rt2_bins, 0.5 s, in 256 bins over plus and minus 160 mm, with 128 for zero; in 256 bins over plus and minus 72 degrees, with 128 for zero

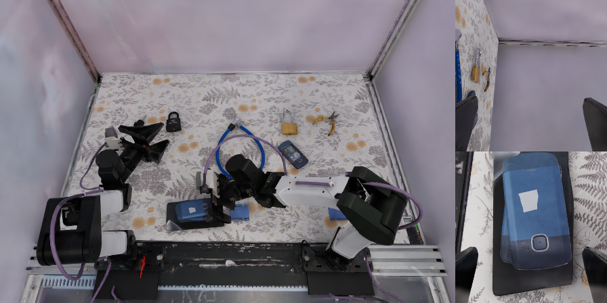R 141 71 88, -7 85 -53, 100 8 -1, 85. L 331 217 188, 91 -42 -2, 3 1 100, 84. Camera -176 -5 950, 50 2 -86, 1 -100 -2

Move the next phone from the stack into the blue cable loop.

0 129 130 106 128 127 132 1 128 128 128 128 128 128 0
